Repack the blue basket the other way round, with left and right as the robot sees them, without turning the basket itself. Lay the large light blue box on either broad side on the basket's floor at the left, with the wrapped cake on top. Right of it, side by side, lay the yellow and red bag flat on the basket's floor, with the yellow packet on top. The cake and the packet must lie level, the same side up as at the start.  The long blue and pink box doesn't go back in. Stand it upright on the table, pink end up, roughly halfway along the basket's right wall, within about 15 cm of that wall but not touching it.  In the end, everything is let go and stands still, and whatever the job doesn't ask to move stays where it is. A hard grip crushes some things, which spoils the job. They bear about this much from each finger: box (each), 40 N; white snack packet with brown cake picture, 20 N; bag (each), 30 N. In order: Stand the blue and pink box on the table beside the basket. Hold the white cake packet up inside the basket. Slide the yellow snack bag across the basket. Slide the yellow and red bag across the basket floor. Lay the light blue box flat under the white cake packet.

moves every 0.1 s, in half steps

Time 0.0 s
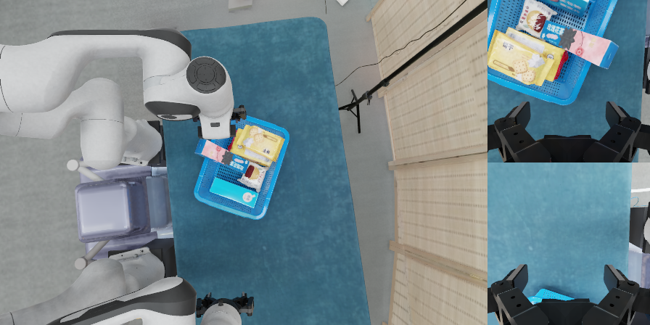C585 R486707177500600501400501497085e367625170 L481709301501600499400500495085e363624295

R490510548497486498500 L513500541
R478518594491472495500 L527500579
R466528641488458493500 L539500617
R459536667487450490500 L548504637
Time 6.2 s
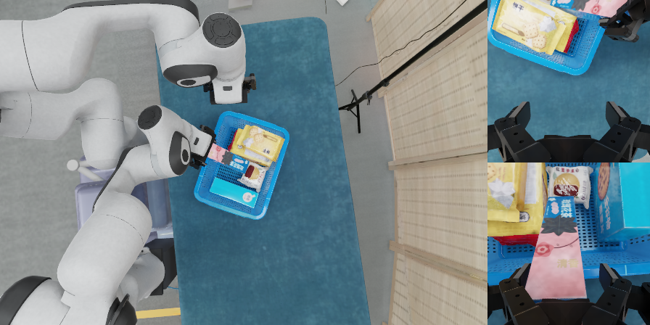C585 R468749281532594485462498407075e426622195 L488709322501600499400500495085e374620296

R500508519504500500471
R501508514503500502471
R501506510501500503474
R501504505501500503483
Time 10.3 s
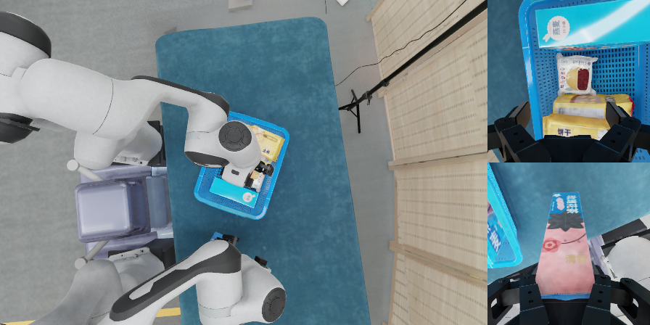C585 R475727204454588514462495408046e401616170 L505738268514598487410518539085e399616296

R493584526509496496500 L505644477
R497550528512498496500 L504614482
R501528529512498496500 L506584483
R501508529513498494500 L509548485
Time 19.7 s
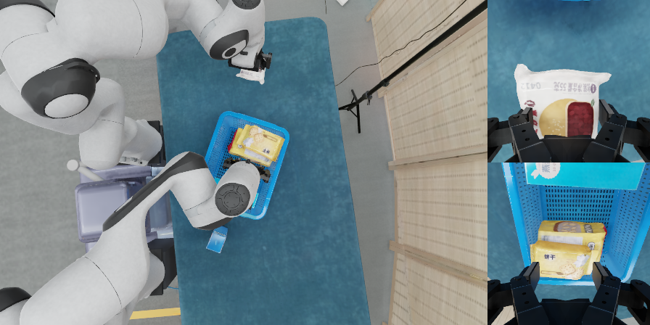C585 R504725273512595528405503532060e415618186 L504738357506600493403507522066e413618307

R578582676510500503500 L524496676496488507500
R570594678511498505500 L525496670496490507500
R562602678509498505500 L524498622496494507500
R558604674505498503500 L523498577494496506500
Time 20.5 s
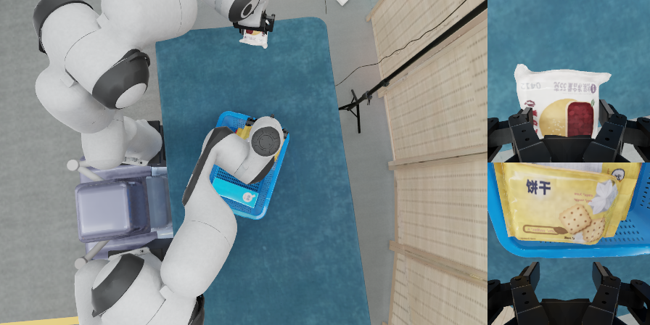C585 R518745307508594533405497532060e455638197 L506739385503600494402504517066e431623312

R508500526499498495500 L511488490493498500500
R502498520499498495500 L512488488493498500500
R496500518499498495500 L510490492495500501500
R494504517 L508494495
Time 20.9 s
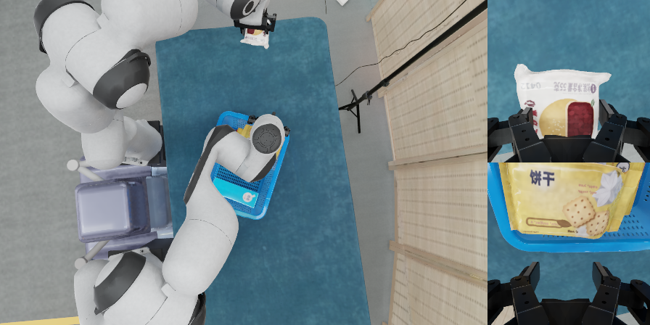C585 R519744308510594533405498532060e456639198 L507738384503600491401505516066e431623312

R494506513 L504498498
R499504506
hold
R505500499
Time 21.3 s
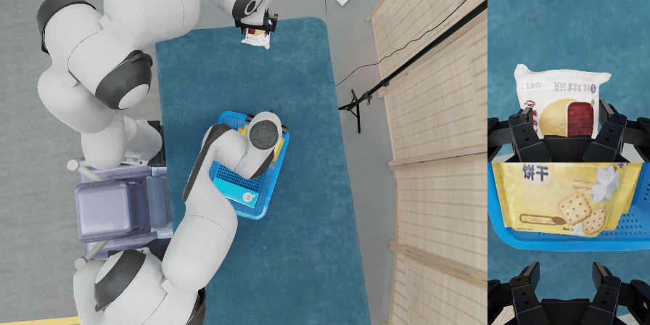C585 R519745309510594532405499532060e456639199 L508738384503600491401504516066e432624312

R504498498
hold
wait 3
R496522500500498500500
R493546500
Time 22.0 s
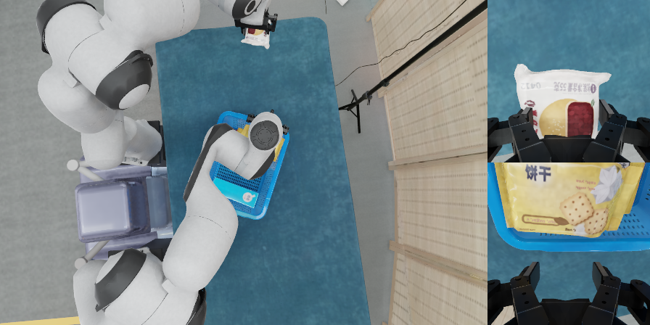C585 R519746309510594532405499532060e456640199 L508738384503600491401504516066e432624312

R493564500
R493574500
R489556491
R486534484
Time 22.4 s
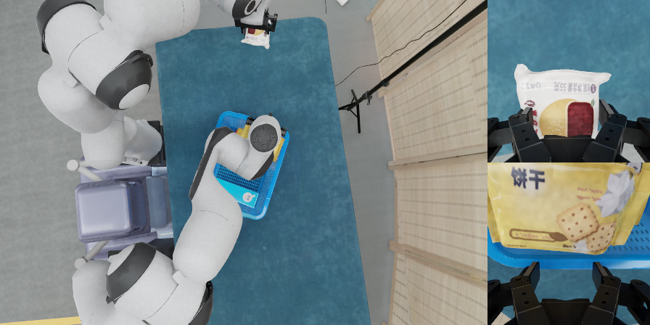C585 R518755309509594532405499531060e459643201 L508738384503600491401504516066e432624312

R477514469
R467504459
R454504441
R446506427
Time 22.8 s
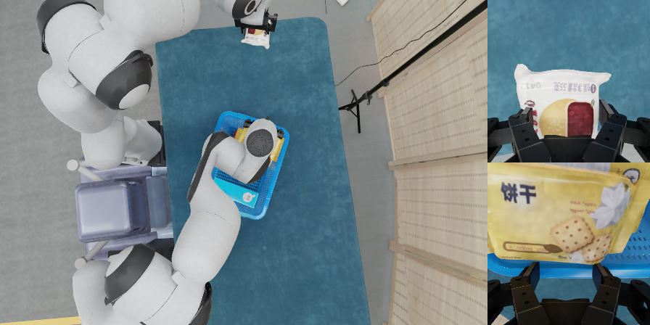C585 R516756307510594534405499530060e458642200 L508738384503600491401504516066e432624312

R446502423
R450498425
R470498454
R490500482
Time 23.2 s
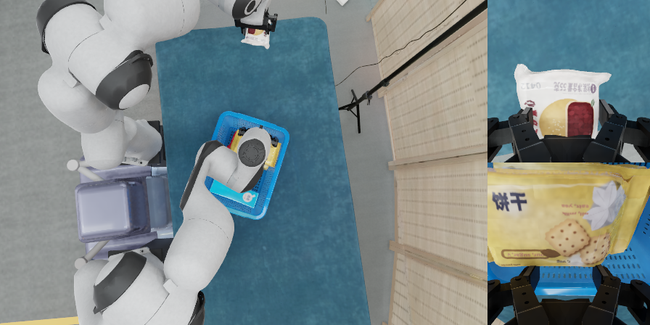C585 R512757301511594533405500530060e455638198 L508738384503600491401504516066e432624312

R506500509
R520502524
R519516523
R515530518
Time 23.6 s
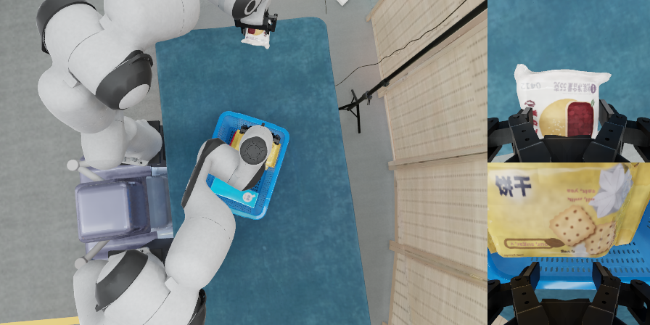C585 R514756303511594533405500530060e456640199 L508738384503600491401504516066e432624312

R508544507
R503548502
R504546498
R502542497
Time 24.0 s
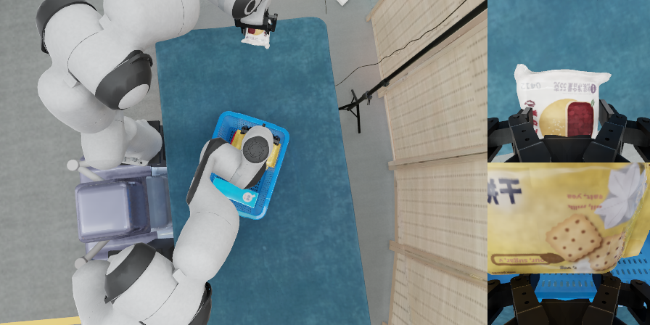C585 R514762303509594532405499531060e458642201 L508737384503600491401504516066e432624311

R504528498
R504516500
R502514497
R502514497
R502512497
R502512497
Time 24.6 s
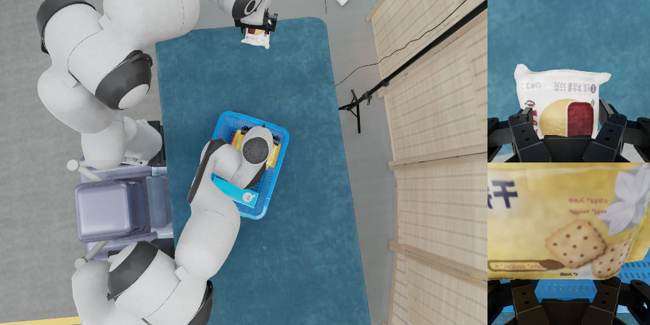C585 R514764303510594533405499531060e459644201 L508737384503600491401504516066e432624311

R502512497
R502512497
R500510496
R499508495
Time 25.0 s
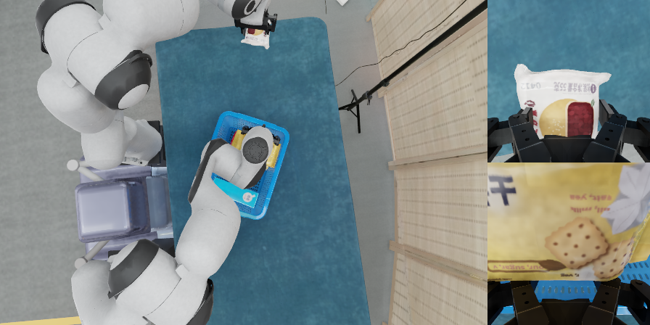C585 R515765304510594533405500531060e459644202 L508737384503600491401504516066e432624311

R499506495
R499504495
R499504495
R498504496
R496512488
R493520481
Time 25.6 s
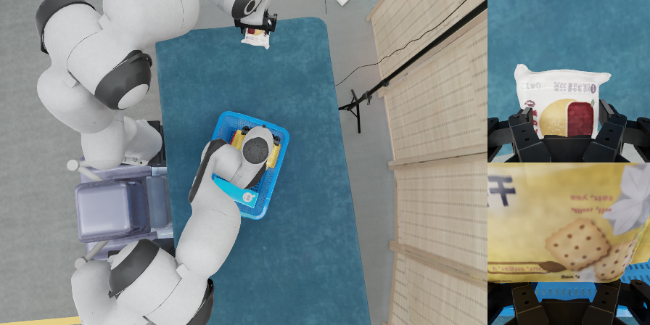C585 R515765303510594533405500531060e459644202 L508737384503600491401504516066e432624311

R488522462
R480522444
R470520423
R464514405
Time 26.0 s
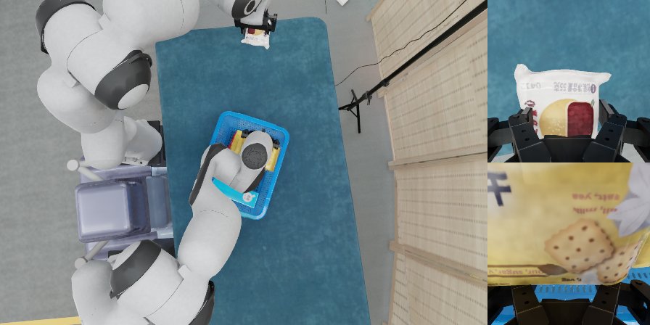C585 R514768300511593534405499532060e459644201 L508737384503600491401504516066e432624311

R460508396
R458502392495496501500
R458496407495494501500
R464492424496494500500
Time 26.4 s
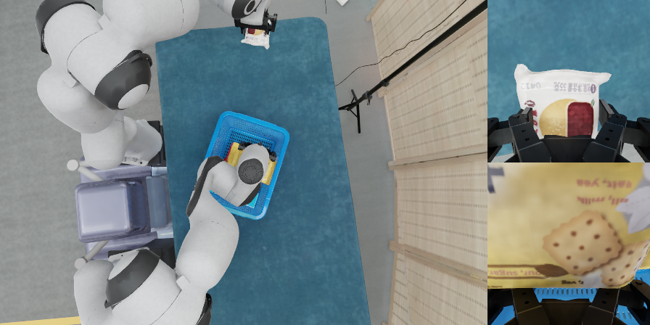C585 R512770290511594533405499533060e459641197 L508737384503600491401504516066e432624311

R476472462
R485456493
R487416502
R490378501
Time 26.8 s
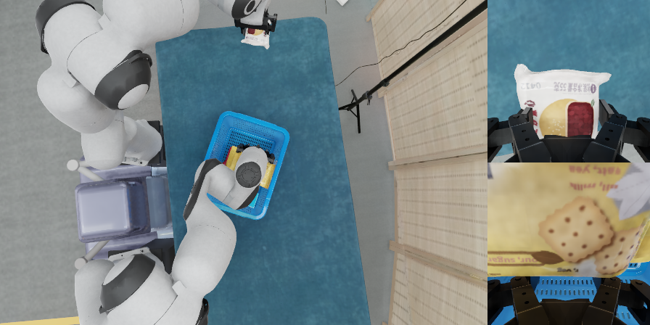C585 R510767289511594533405499531060e456638194 L508737384503600491401504516066e432624311

R489340487
R488316474
R475336449490476497500
R458370427484452495500
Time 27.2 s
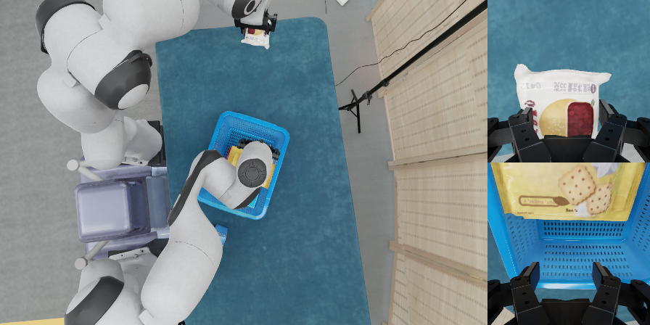C585 R512744289510593534404500527060e447629188 L508737384503600491401504516066e432624311

R443422409477426491516
R436460398473410491516
R432482396471402490513
R430488396473400491500
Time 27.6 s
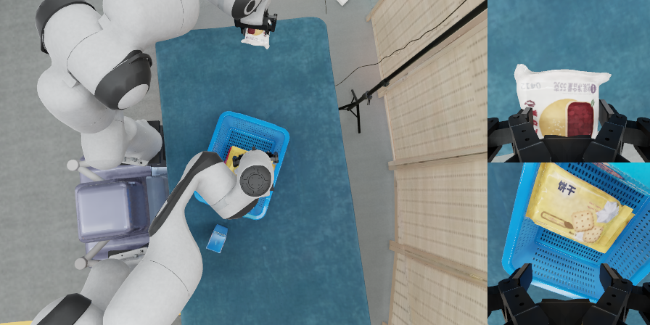C585 R506736277502596527401506484076e436622183 L508737384503600491401504516066e432624311

R429486398473400491500
R430484396473400491500
R430484396472400488500
R430484396471400487500
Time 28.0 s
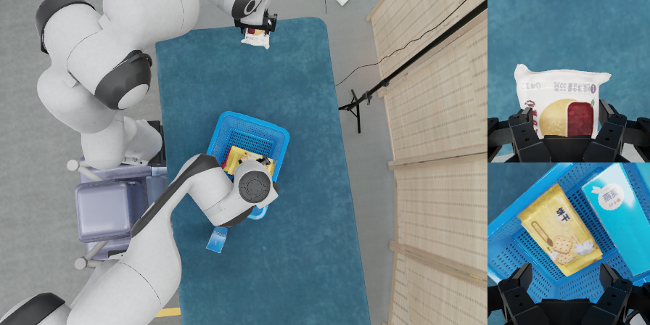C585 R500734265497599516422507438076e424619184 L508737384503600491401504516066e432624311

R431486395471402487500
R433486394471406487500
R444490412477428491500
R454492432485450493500
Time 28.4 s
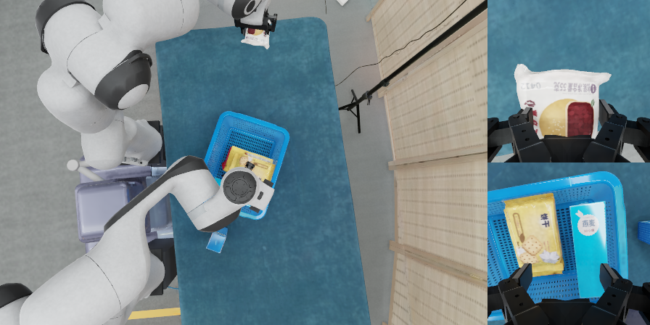C585 R495732255499600504453503412076e411617187 L508737384503600491401504516066e432624311

R463496454490472497500
R468502469493486500500
R472504476496492502500
R472506481497496505500
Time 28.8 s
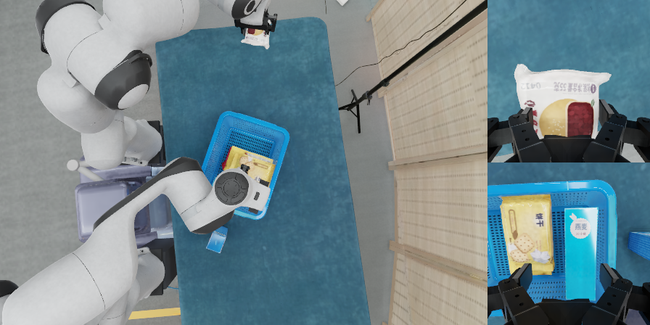C585 R493731252502600501463501407076e405617188 L508737384503600491401504517066e432624311

R474506482497498505500
R474506482497498505500
R479504485
R486502489
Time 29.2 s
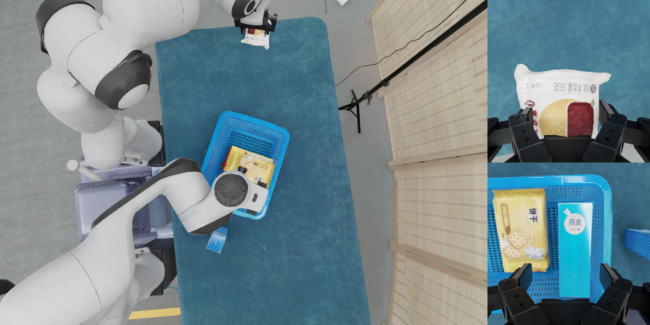C585 R491731250500600500464500407076e403617189 L507737384503600491401504517066e432624311

R492500493
hold
hold
R500502504
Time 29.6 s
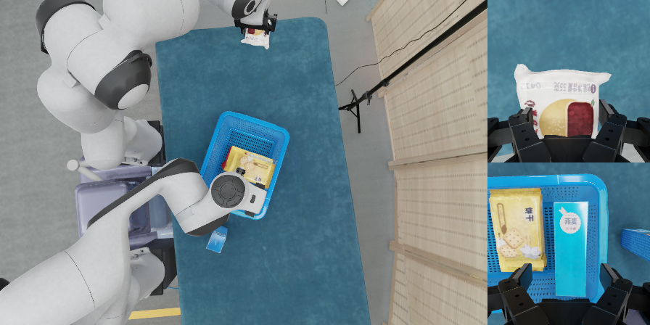C585 R490731249500600499464499407076e401618189 L507737384503600491401504517066e432624311

R501502505
R501502505
R501502505
R501502505
R501502505
R502502504
R502502504
R503500502
R503500502
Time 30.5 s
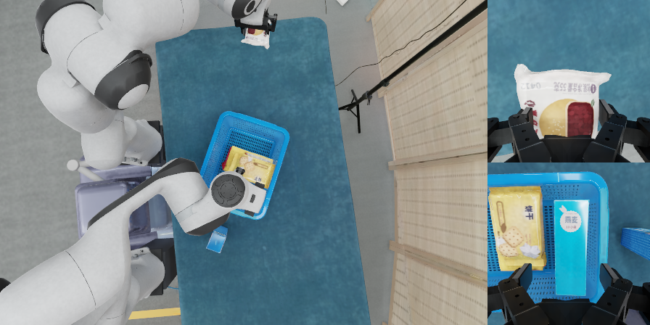C585 R490732249500600499465499406076e401618189 L508737384503600491401504517066e432624311

R505498503
R505498503
R504498500
R504498500
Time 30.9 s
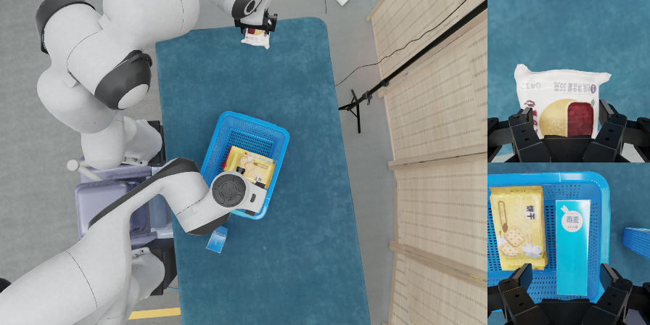C585 R490731249499600499465499406076e402618189 L508737384503600491401504517066e432624311

hold
hold
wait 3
R497548489
R496594479500498500500
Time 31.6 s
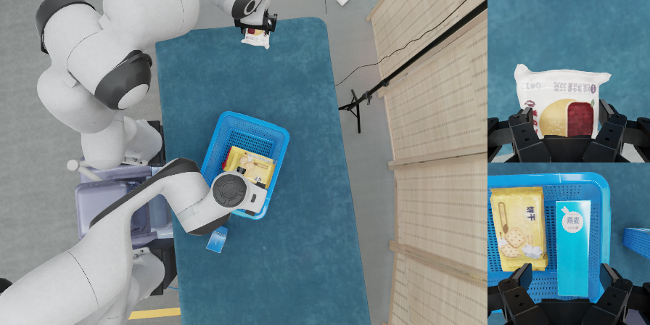C585 R490733249500600500464500407076e404618189 L508737384503600491401504517066e432624311

R496622479
R494630482
R494606491
R495580501
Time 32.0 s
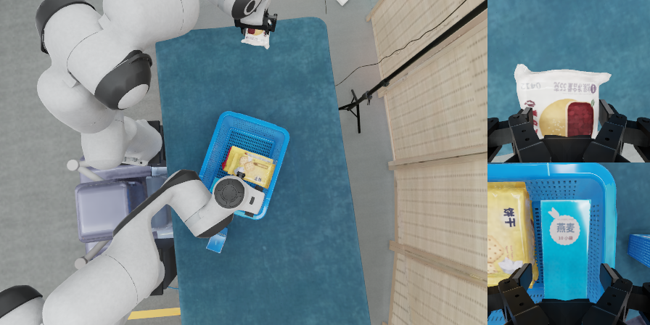C585 R490749247500600498465498406076e416618186 L508737384503600491401504517066e432624311

R498550503
R499528502
R498514499
R500506496
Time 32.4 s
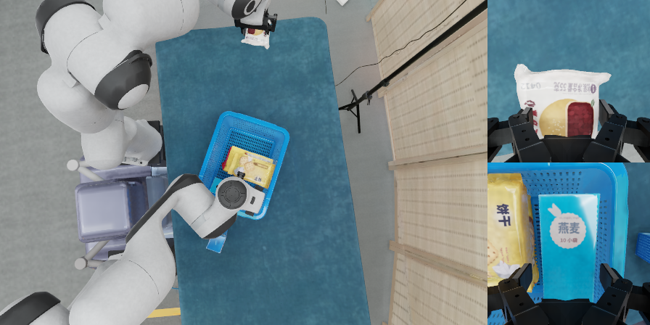C585 R490753248498600500464500407076e424619184 L508737384503600491401504517066e432624311

R500504496
R501504494
R499504495499498497470
R499504495499500497470
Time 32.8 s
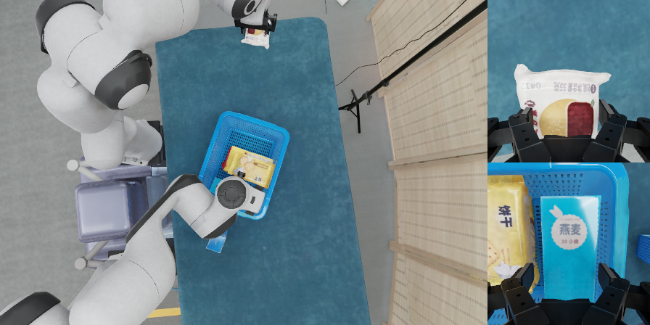C585 R490753248499600500465500406068e424619184 L508737384503600491401504517066e432624311

R497504493498500499474
R497504493498500499483
R498502496498500499492
R498502496
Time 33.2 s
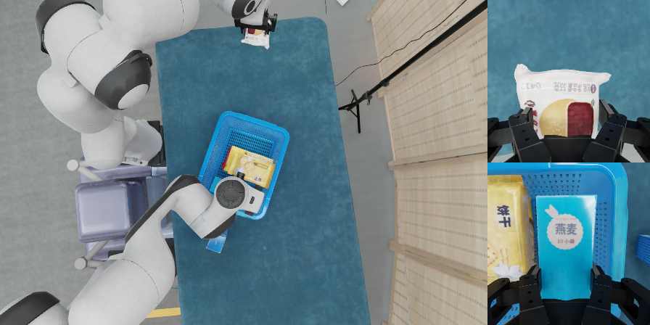C585 R490753247500600500465500406047e423619184 L508737384503600491401504517066e432624311

R499502497
R499502497
R499502497
R499502497
R498502496
R498502496
R498502496
R498502496
R498502496
R498502496
R499460497
R499416497
R499364497
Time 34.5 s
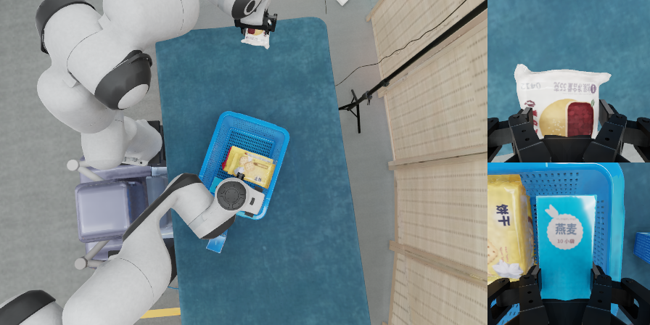C585 R489750246498600500464499407047e419618185 L508737384503600491401504516066e432624311

R503322499
R504296509499496495500
R497286520501496494500
R504320566504494498500
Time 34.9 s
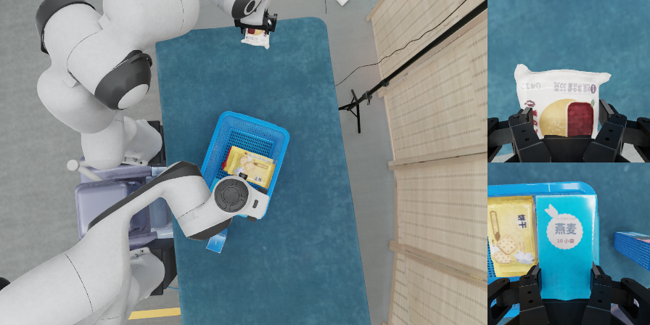C585 R492727245501600497463497407047e400618189 L508737384503600491401504516066e432624311

R514358612504492500500
R525418656506492506500
R535464681504494509500
R545488691505494515500
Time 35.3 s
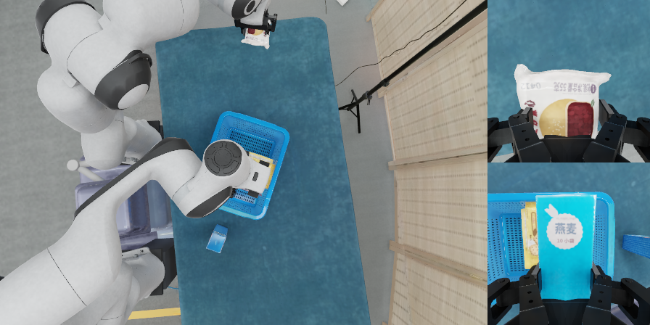C585 R495715262508599492466496406047e406618190 L508737384503600491401504516066e432624311

R553492698509496520500
R557498699513498524500
R555518695512500531500
R540590653505502534500
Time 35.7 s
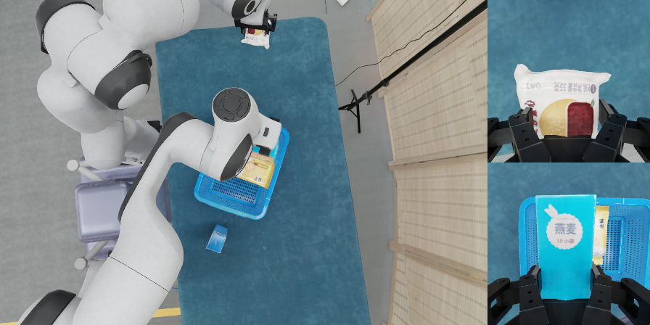C585 R503712287510599496469499405047e437625188 L508737384503600491401504516066e432624311

R528642615497502531500
R513666567494502525500
R504656533494502517500
R502618520497500510500
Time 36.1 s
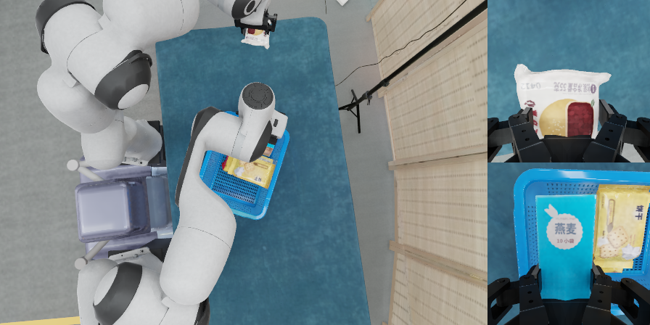C585 R505737295499600492469492405047e457639196 L508737384503600491401504516066e432624311

R506584518
R506552518499500502500
R504534516
R495510497485500505500
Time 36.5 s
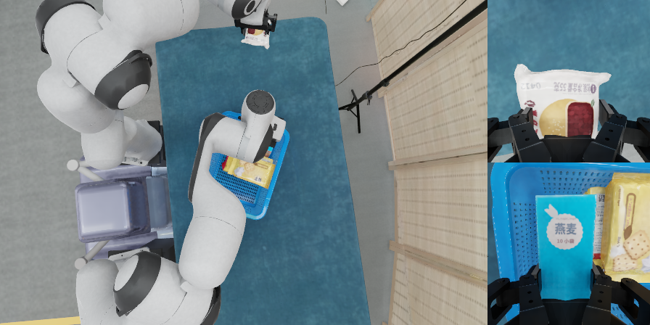C585 R504753294496599490469489406047e462646200 L508737384503600491401504516066e432624311

R491494476470500510500
R484494450447500517500
R474496431431500526500
R478498444438500525500
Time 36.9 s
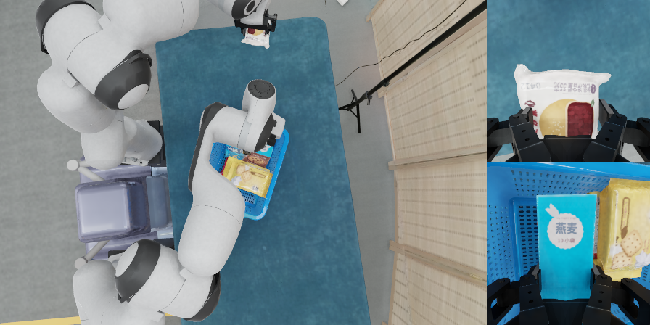C585 R503753288493596471469471409047e462648204 L508737384503600491401504516066e432624311

R484500469450502524500
R491496492472500518500
R494494499483500516500
R495492497490498513500
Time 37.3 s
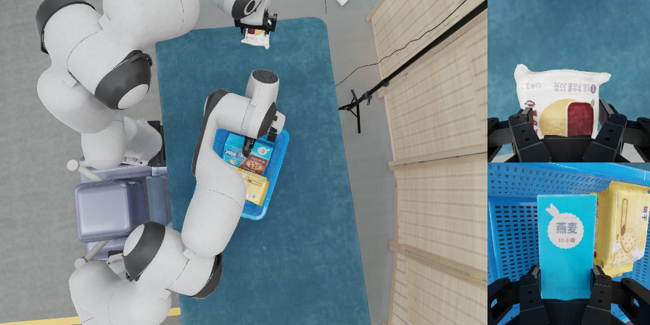C585 R502754285488588455470453417047e462656213 L508737384503600491401504516066e432624311

R493492496493498512500
R494492494494498513500
R492492493495498511500
R493492496497498510500
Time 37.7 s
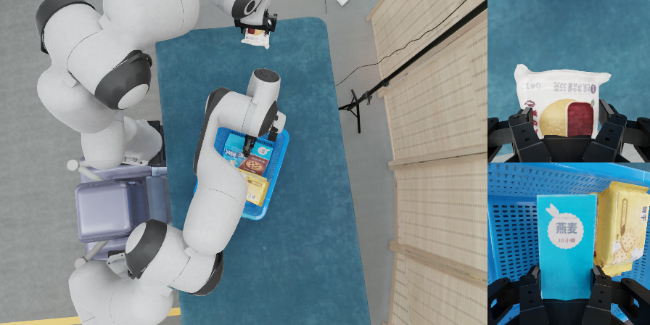C585 R502754285487588454471452417047e462657213 L508737384503600491401504516066e432624311

R493492496497498510500
R493492496497498510500
R498496511492500509500
R503500525488500512500
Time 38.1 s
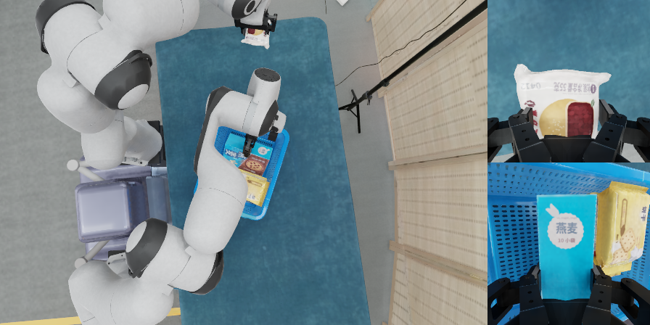C585 R502754285487587452471450418047e462658215 L508737384503600491401504516066e432624311

R503502530488500512500
R504502533491500511500
R502502527495500509500
R501500522499500509500
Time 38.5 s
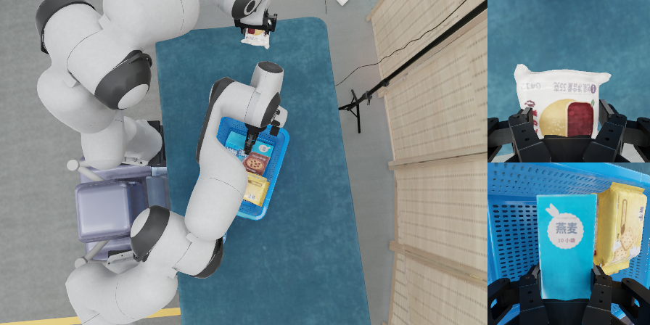C585 R503755287485583447472445422047e462665220 L508737384503600491401504516066e432624311

R500498519503500507539
R500498519503500507539
R499496518503500507536
R500490519504498505527
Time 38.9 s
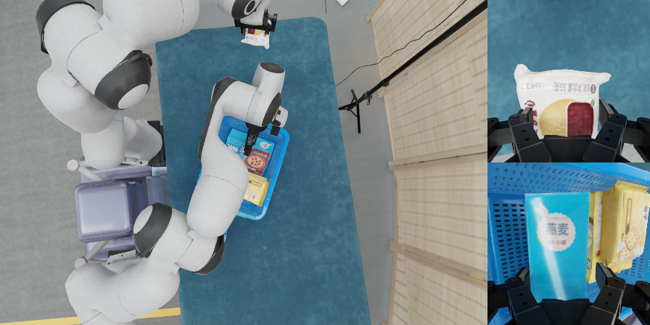C585 R503757288483583447472444422071e462667222 L508737384503600491401504516066e432624311

R500482516504498505518
R498480511503498502510
R499490513519500495500
R498504515537500490500
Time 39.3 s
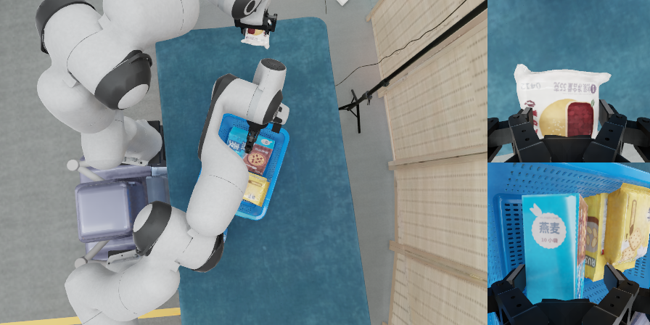C585 R504756291485586451473448419085e462667221 L508737384503600491401504516066e432624311

R497514512545500488500
R492514502548502487500
R485510493541504487500
R480504490533504488500
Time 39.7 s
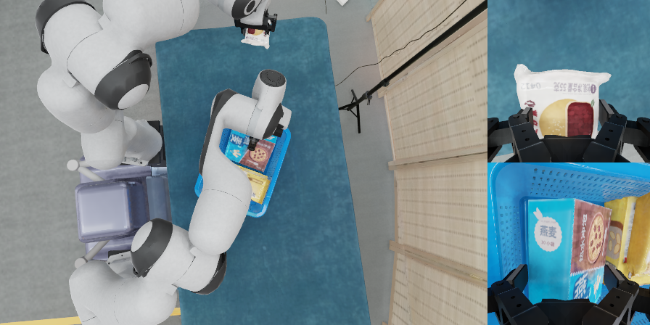C585 R507758295490595470472469409085e464659213 L508737384503600491401504516066e432624311

R476492490521504492500
R472480488512504496500
R472478488507504497500
R475482492507506497500
